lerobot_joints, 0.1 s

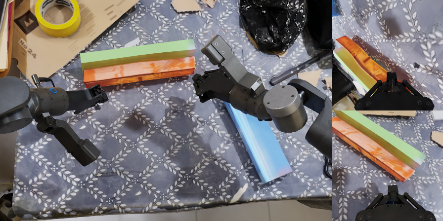R joints 79 58 -102 -102 75 24 -1, 510 -151 85, 55 48 -68, 70 -71 7, 0. L joints -88 47 115 -97 16 -10 -23, 473 62 61, 33 -57 -75, -24 72 -65, 0. Camera 160 -1 883, 32 -9 -94, -4 -100 8
{"right_j1.pos": 79.4, "right_j2.pos": 58.3, "right_j3.pos": -101.7, "right_j4.pos": -101.6, "right_j5.pos": 75.2, "right_j6.pos": 24.0, "right_j7.pos": -1.0, "right_grip.pos": 0, "left_j1.pos": -88.5, "left_j2.pos": 47.1, "left_j3.pos": 115.2, "left_j4.pos": -97.1, "left_j5.pos": 15.7, "left_j6.pos": -10.2, "left_j7.pos": -22.5, "left_grip.pos": 0}

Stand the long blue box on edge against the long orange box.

{"right_j1.pos": 81.4, "right_j2.pos": 61.0, "right_j3.pos": -98.5, "right_j4.pos": -98.5, "right_j5.pos": 78.6, "right_j6.pos": 30.3, "right_j7.pos": 7.5, "right_grip.pos": 0, "left_j1.pos": -89.9, "left_j2.pos": 47.1, "left_j3.pos": 114.0, "left_j4.pos": -97.0, "left_j5.pos": 9.9, "left_j6.pos": -12.2, "left_j7.pos": -26.4, "left_grip.pos": 0}
